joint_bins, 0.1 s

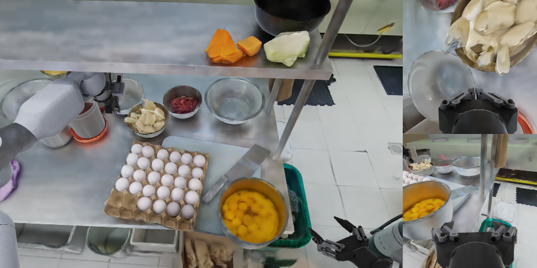R joints -152 48 114 121 66 -21 -46, 298 -444 146, 76 34 -56, 38 -92 -3, 89. L joints 146 60 -105 -50 -12 19 62, 745 267 59, 34 1 -94, -94 0 -34, 4. Camera 58 -122 882, 58 4 -81, 6 -100 0

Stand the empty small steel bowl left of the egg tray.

128 128 128 128 128 128 128 254 126 124 127 118 130 135 120 0
